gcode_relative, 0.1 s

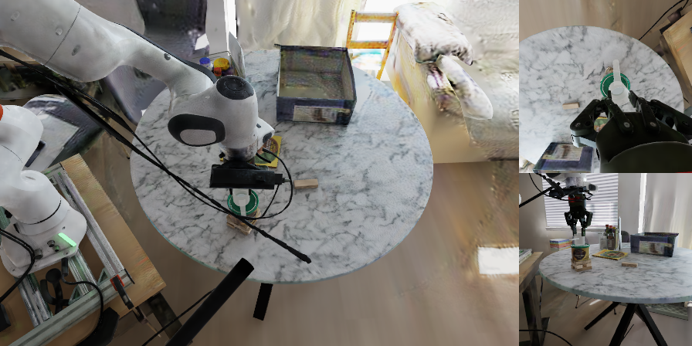R 425 -288 163, -1 0 -100, -77 64 1, 45. Camera 131 -729 942, 38 47 -80, 78 -63 0

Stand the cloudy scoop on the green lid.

G91 G1 X-0.3 Y-0.3 Z-0.3 A0.0 B0.0 C0.0 S31.6
